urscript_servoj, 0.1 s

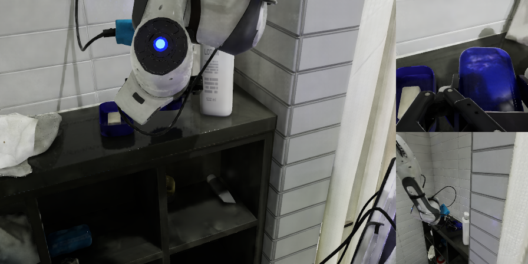R joints -3 25 -14 -132 -125 147 -18, 532 -248 356, 46 -67 -58, -82 -57 0, 71. Camera 73 412 738, 43 -75 -51, -87 -50 0
servoj([-0.0439, 0.4438, -0.2506, -2.3078, -2.1844, 2.5641, -0.3192])
rq_move(51)

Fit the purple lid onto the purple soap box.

servoj([-0.0462, 0.4532, -0.2389, -2.2694, -2.1883, 2.6033, -0.3135])
rq_move(169)
